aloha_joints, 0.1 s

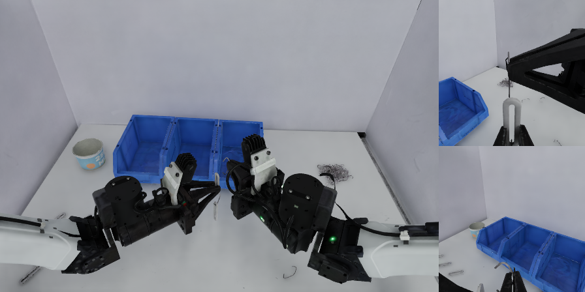R joints 63 88 51 36 29 0, 280 -23 300, 83 56 -2, 56 -83 1, 3. L joints -56 89 40 47 0 0, 264 17 255, 57 -82 -3, -82 -57 0, 12. Camera -133 0 706, 76 1 -65, 2 -100 2
[-0.971, 1.553, 0.707, 0.820, -0.007, -0.005, 0.13, 1.107, 1.533, 0.882, 0.627, 0.515, -0.003, 0.03]

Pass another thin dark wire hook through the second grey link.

[-0.969, 1.578, 0.758, 0.798, -0.008, -0.004, 0.09, 1.105, 1.524, 0.872, 0.625, 0.509, -0.006, 0.02]
